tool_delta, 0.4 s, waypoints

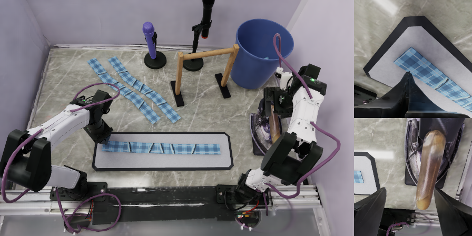R 409 807 482, -8 92 37, 100 7 5, 76. L -237 929 407, -12 99 12, 73 1 69, 0. Camera 980, 5 87 49, 100 -6 0

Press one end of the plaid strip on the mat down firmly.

R523525497489505511501 L499500500499499500500
